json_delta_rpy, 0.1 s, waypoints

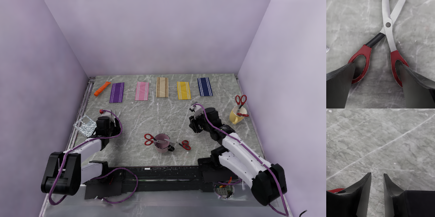R 214 -200 89, 66 44 -61, 53 -84 -3, 21. L 272 279 22, 75 5 -66, 7 -100 0, 72. Camera -203 -2 923, 55 -4 -84, -11 -99 -2

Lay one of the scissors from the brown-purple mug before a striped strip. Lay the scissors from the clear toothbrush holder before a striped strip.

{"right": {"position": {"x": -36.3, "y": 8.8, "z": -13.6}, "rotation": {"roll": -0.6, "pitch": 2.4, "yaw": 23.0}, "grip": 0.24}, "left": {"position": {"x": 0.6, "y": -0.8, "z": -2.3}, "rotation": {"roll": -0.1, "pitch": 0.4, "yaw": 0.0}, "grip": 1.00}}
